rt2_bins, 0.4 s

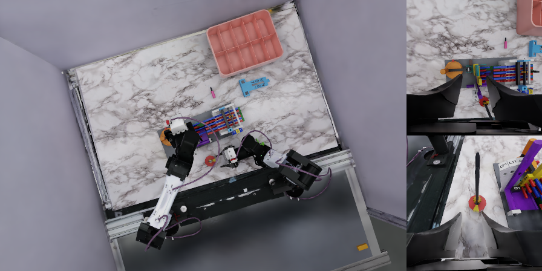R 165 -12 44, -8 96 -27, 100 7 -4, 47. L 337 105 185, 74 -5 -67, 4 -99 11, 57. Camera 228 49 1462, 5 -1 -100, -29 -96 0

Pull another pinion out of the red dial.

0 125 143 122 126 129 131 123 128 128 127 128 129 128 92
